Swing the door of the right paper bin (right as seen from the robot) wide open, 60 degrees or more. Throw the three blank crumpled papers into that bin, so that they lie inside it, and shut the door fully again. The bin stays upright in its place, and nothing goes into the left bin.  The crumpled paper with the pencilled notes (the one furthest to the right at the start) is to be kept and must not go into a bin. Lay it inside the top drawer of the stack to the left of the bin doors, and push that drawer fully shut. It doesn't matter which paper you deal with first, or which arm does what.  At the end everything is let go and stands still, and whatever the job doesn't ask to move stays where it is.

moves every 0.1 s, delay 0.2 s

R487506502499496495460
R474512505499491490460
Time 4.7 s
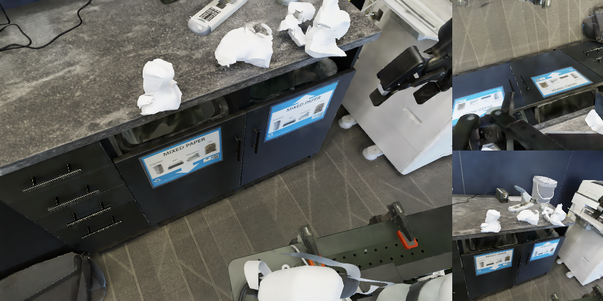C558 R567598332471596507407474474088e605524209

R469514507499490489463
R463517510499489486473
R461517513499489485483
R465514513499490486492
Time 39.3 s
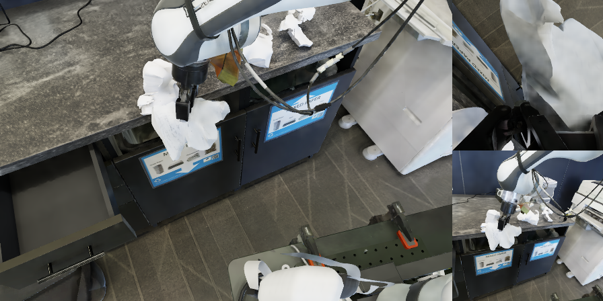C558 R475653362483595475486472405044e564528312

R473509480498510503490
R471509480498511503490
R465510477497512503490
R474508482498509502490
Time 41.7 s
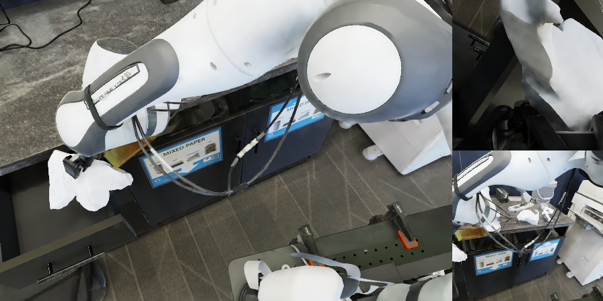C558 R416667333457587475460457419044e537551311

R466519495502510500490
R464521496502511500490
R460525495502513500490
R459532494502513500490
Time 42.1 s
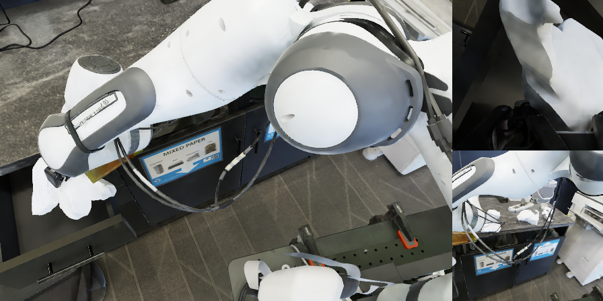C558 R407672330455586478453456423044e530558308

R461536494502512500490
R465536496502510500490
R475526500502507500490
R481523503502506500490
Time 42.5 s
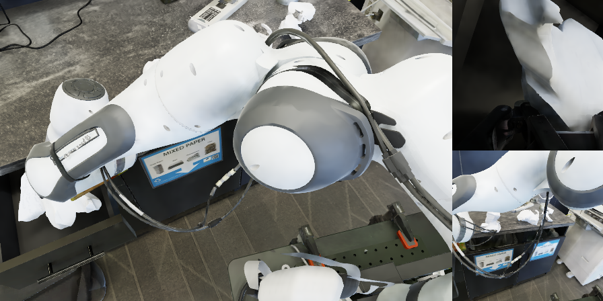C558 R397680327453587483445456429044e523567304

R485520505502505500490
R488518505502504500490
R489518503502504500490
R491513501502503500490
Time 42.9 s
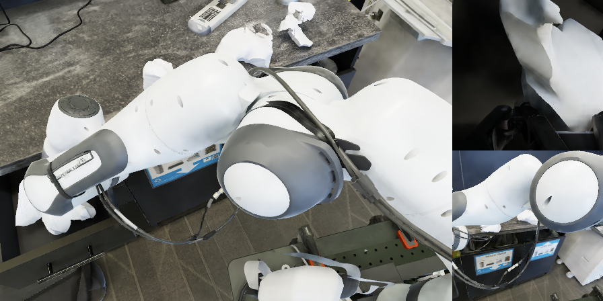C558 R393687327452586484443456431044e520575301

R492512501502503500490
R494510501502502500490
R494510501502502499490
R495511501502502499490
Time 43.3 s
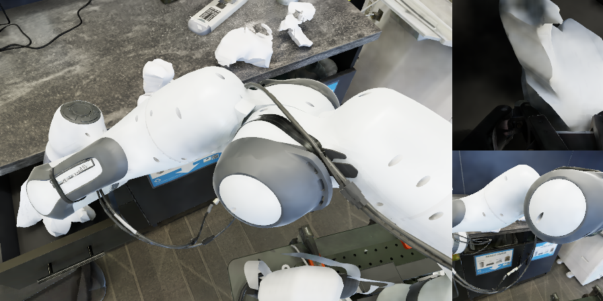C558 R392690327452586485443455431044e519579301

R495512500502502499490
R496511500502502499490
R496508500502502499490
R498508499502502499490
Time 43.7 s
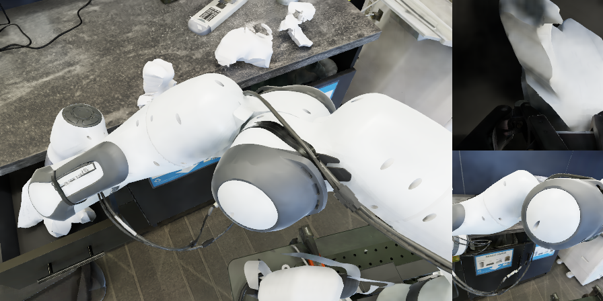C558 R391692327451586485442455432044e518582300

R499507499502501499540
R499507499502501499540
R499507499502501499540
R499506500502501499537
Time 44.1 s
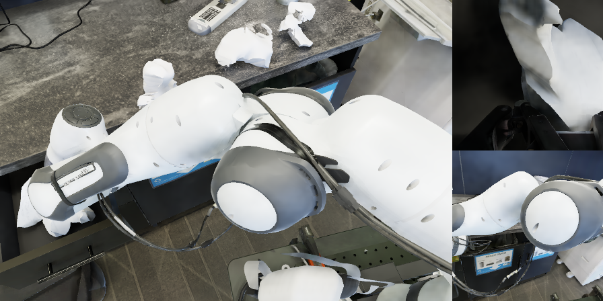C558 R391692327451586485442455432051e518583300

R498502500502501499528
R498498501502501500519
R498496502501500500510
R500497502
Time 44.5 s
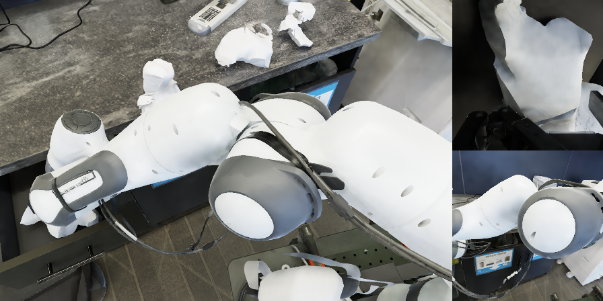C558 R391695327452587487441457432083e518584299

R502499502
R503500501
R503500500
R502500499
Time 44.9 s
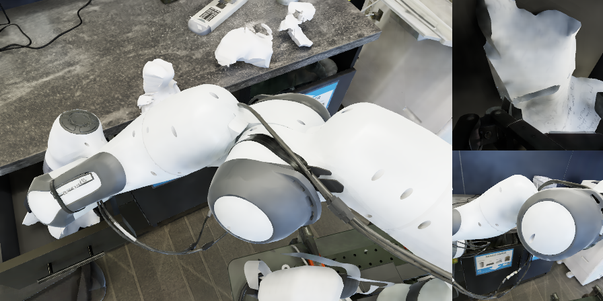C558 R390694327451586488441457432088e517584298

R502500499
R502500499
R502500499
R502500498
R502500498
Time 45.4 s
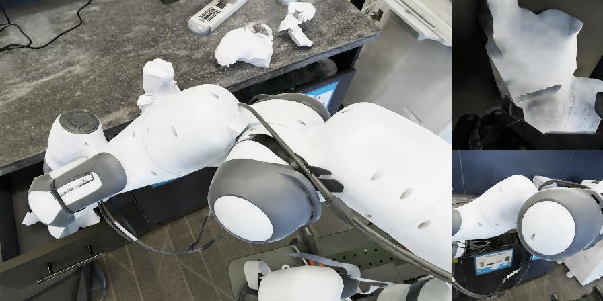C558 R390694327451586488441457431088e517584299

R501500498
R501499498
R501499498
R500499498
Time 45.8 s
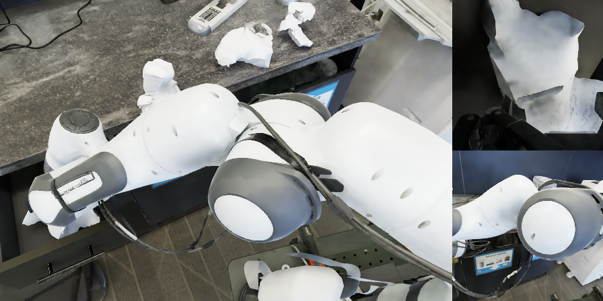C558 R391694327452587488441457431088e517584299

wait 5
R508488502
R514476503
R520464505
R524456506
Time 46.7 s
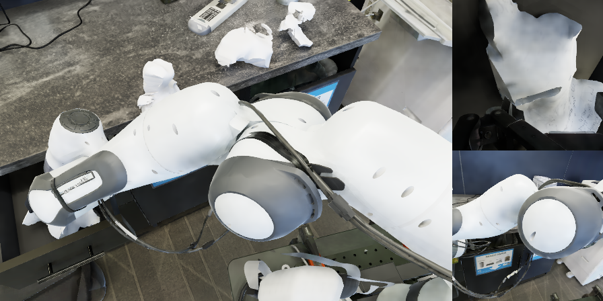C558 R391693327452587487441457432088e518582299

R527451503
R530450499
R531447493
R532445489
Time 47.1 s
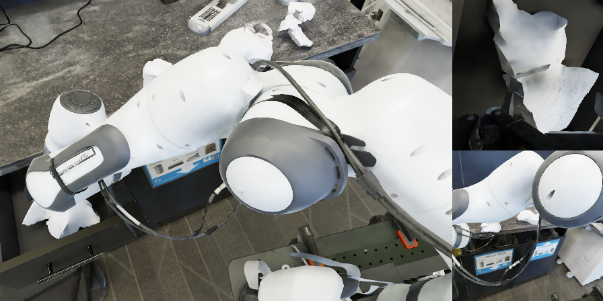C558 R397680329452587486441456432088e522568302

R525459490
R518475493
R512489497
R506497499
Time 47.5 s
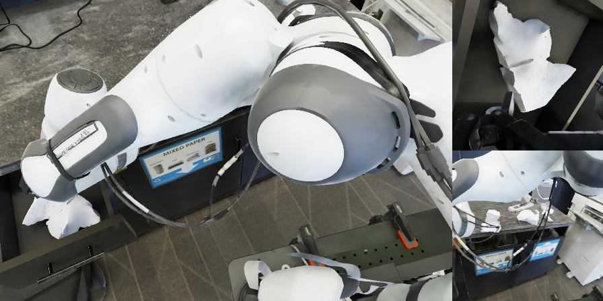C558 R402668327453587486442457431088e527555303

R501500501501503502500
R499498503501503503500
R498497502
R498497502
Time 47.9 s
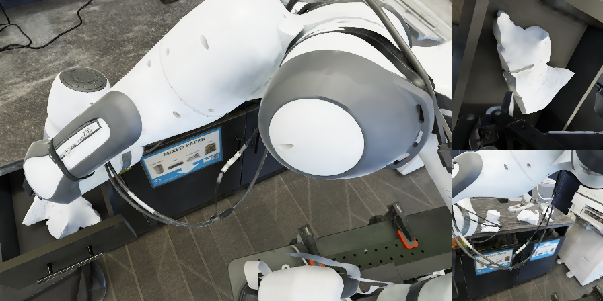C558 R405667326453587487440457432088e529551302

R498497501
R498498500
hold
hold
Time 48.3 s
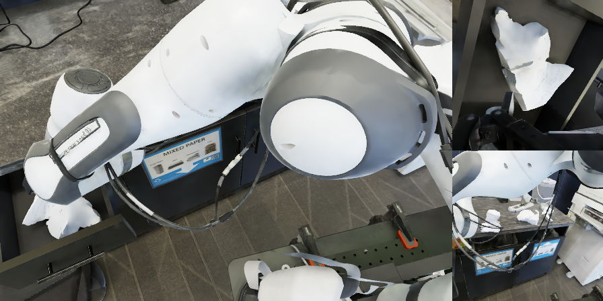C558 R405666326451586487440457432088e529551302

R500502501
R500502502
hold
hold
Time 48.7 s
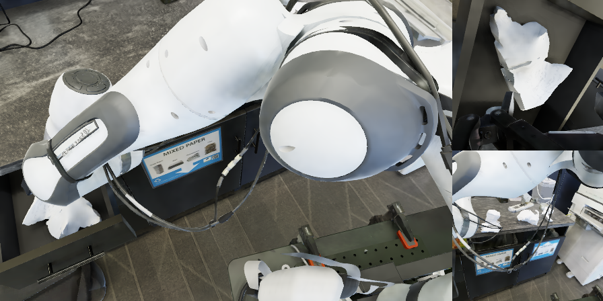C558 R405666326451587488441457432088e528551301

hold
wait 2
R508500488500503501460
R517501477501506503460
R522502470501507503460
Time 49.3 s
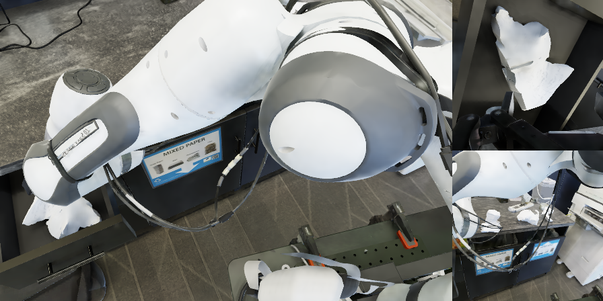C558 R405666327451586488441457432085e528550301

R529501462501508503460
R534499459501509503460
R533497463501509502460
R535498462500510502460
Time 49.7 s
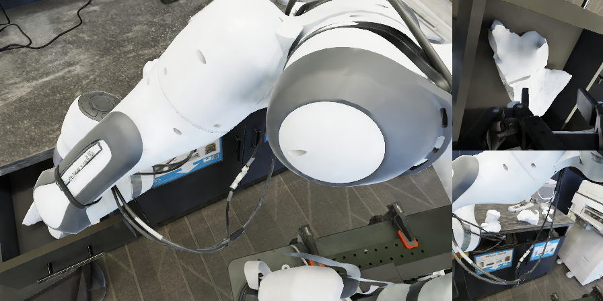C558 R409668320447585494438457434052e529547299

R535499461500510502463
R531499463500509502472
R532504463499508502481
R532508464499508502491
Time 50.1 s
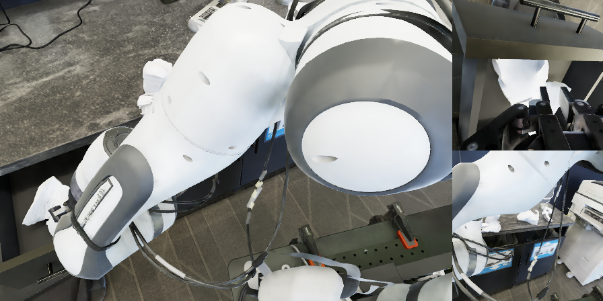C558 R419670309444583502434457439009e530543295

R529509469498507501500
R526517476499507501500
R523525482500508501500
R517527486500508502500
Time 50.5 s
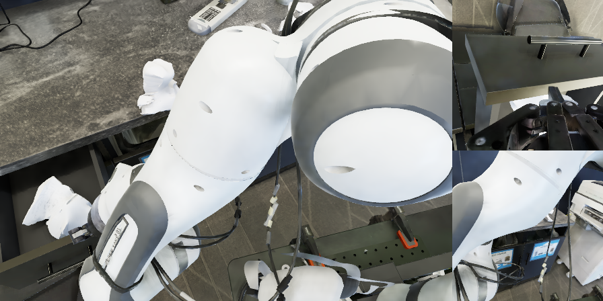C558 R429674302444583507430458442000e529542293

R513535494501510504500
R509541501502512505500
R505540505502513505500
R496530508500509504500
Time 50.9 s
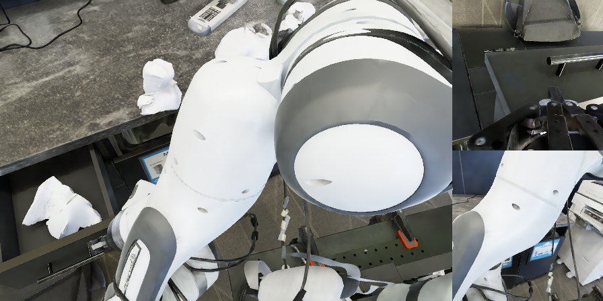C558 R435681301444582514427459445000e527546293

R486517510499506504500
R480506511498504505500
R478500511499503505500
R479500511499503505500
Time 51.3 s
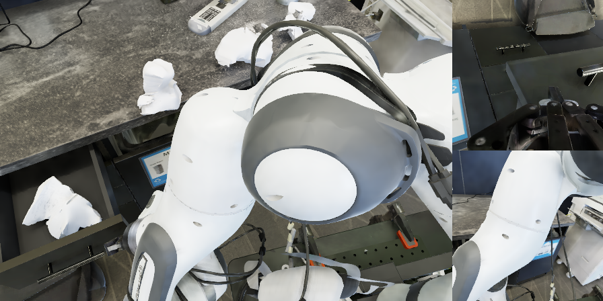C558 R438689305444580521424460449000e522554295

R480502511500502505500
R478503516501502506500
R475503523502502507500
R470503532504502508500
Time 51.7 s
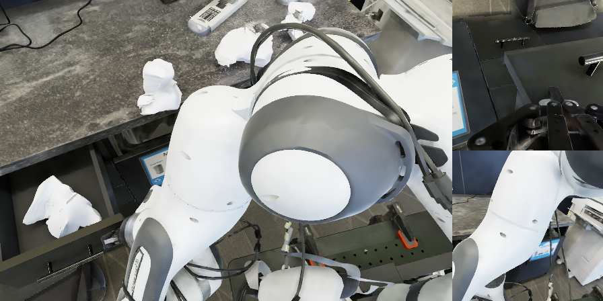C558 R437689307443579523424460450000e522555295

R467503540506503509500
R464503546507503510500
R462502550508503511500
R464502547508502510500
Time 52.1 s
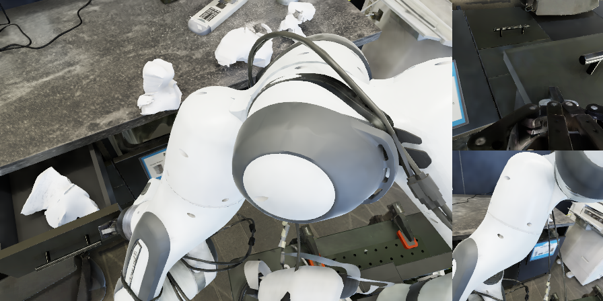C558 R433689315441576527424459449000e521559296

R464502548509502510500
R463502548509502510500
R464502547509501510500
R463501548510501511500
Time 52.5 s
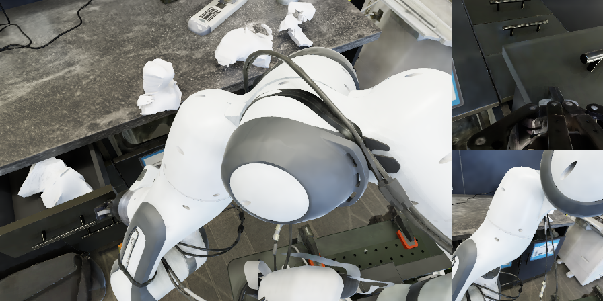C558 R427689328438570534425459448000e520565298

R463501549510501511500
R464501547510501511500
R463500548510501511500
R464500548510501510500
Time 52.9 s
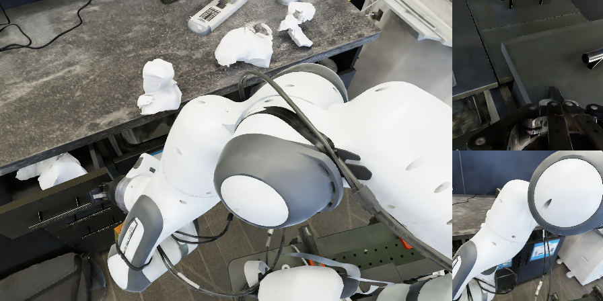C558 R420689342434562542427458446000e519574299

R467500541509501509500
R469500537507500508500
R472501532505499507500
R476502525503499505500
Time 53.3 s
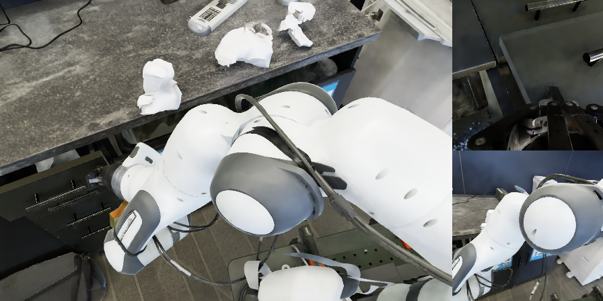C558 R414689353432555548428459445000e518583300

R478503523501499504500
R480503520500498503500
R482503516500498502500
R484504515
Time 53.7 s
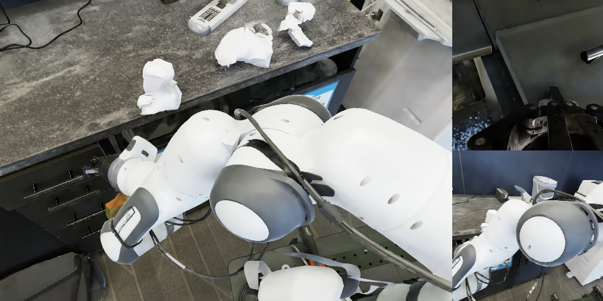C558 R410688359430552550429458444000e518589300

R486505514
R487505512
R488505512
R488506512
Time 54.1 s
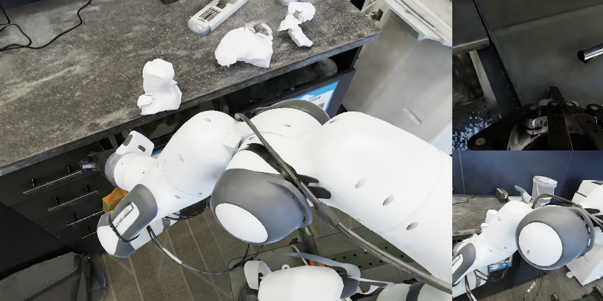C558 R408688362430551550429458444000e518591300

R488506512
R489505511
R490504512
R491504512
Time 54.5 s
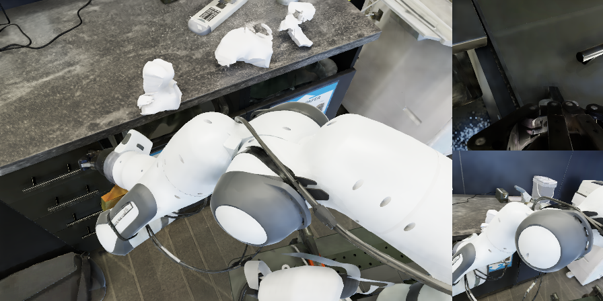C558 R407688363430551550429458443000e518592300

R492504513
R492503513
R492503513
R492503513
R492503513
R504505504498500497500
R517507495497502493500
R528508487496503489500
R538512484493503486540
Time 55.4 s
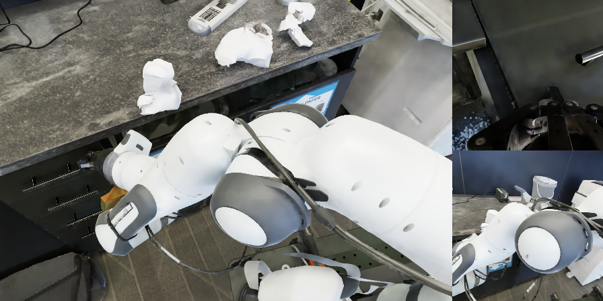C558 R408689363431552550428459444000e518590299

R544514482491502484540
R548516484490501483540
R552519490489500482536
R553521493489499482528
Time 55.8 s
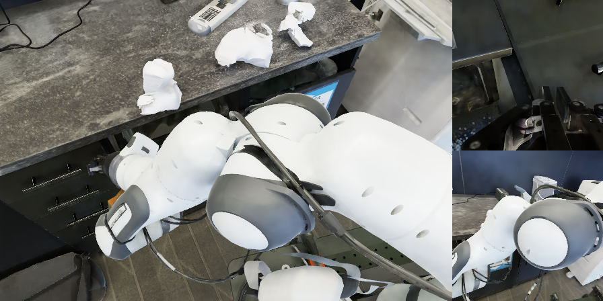C558 R418692361440561551421466448021e517583298

R551522495489498483518
R550524497488498484510
R548525499488498485500
R547525501488498485500
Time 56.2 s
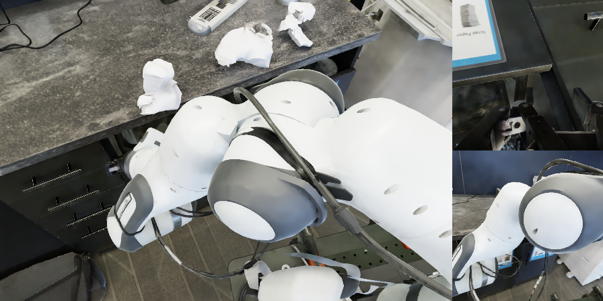C558 R430697362450572548417475450048e518575298

R546524503488497486500
R544524504488497487500
R542524504488497487500
R542524504488496488500
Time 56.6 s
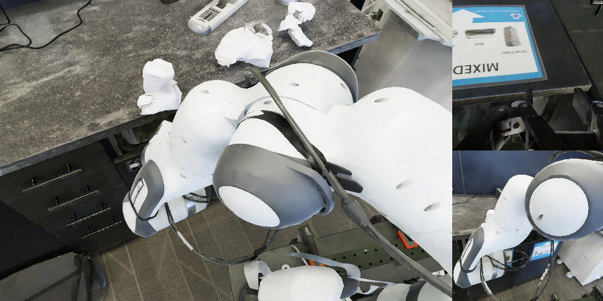C558 R446704367461583541414484451049e520571301

R541524504489496489500
R540523503489496490500
R541523504490495491500
R541523505490495492500
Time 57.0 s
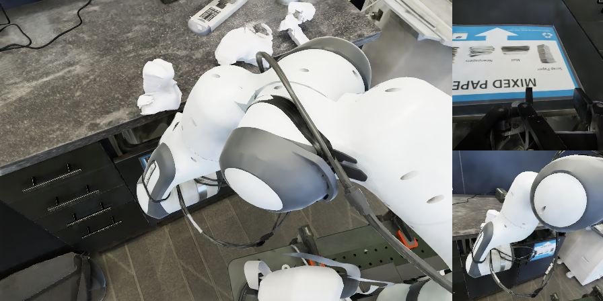C558 R459710372471589534413490451049e523569305

R540523505490495492500
R540522506490495493500
R539522506491495495500
R538522506491495496500
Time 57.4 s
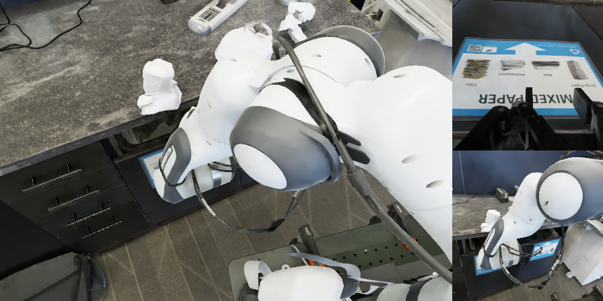C558 R471716377478593528414495450049e527569310

R538522506491495498500
R537523506492495499500
R535523506492495501500
R535523506493495502500
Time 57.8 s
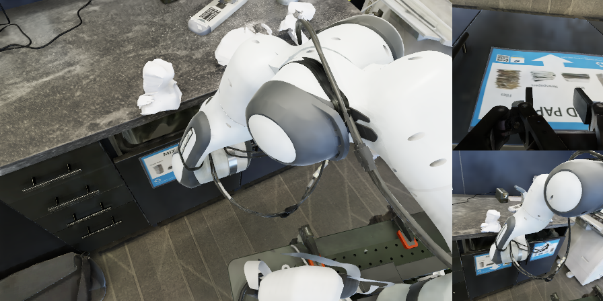C558 R483719383481595524415496448049e533570317

R534523507493495503500
R533522507494495503500
R532521508494495504500
R531521508495495504500
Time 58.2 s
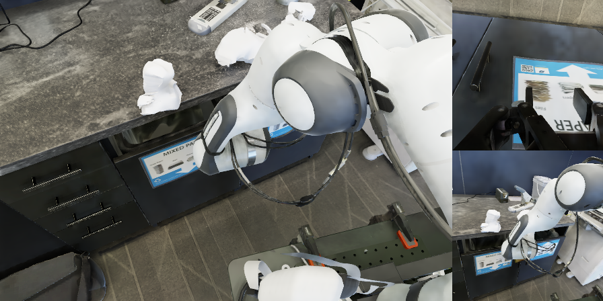C558 R497724388481596520416495446049e543572325

R530521508495495505500
R530521508496494505500
R530521508496494505500
R530521509497494506500
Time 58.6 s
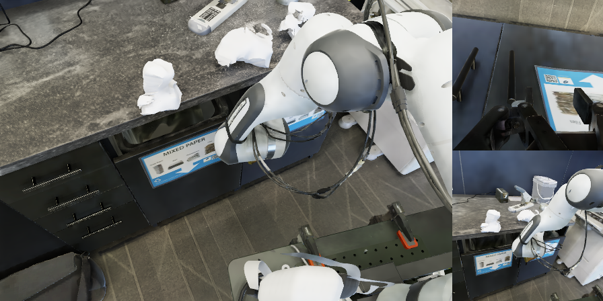C558 R510728393479596517418493443049e555574333

R529522511499493506500
R528523513502493506500
R526523515504493506500
R523525521508493505500
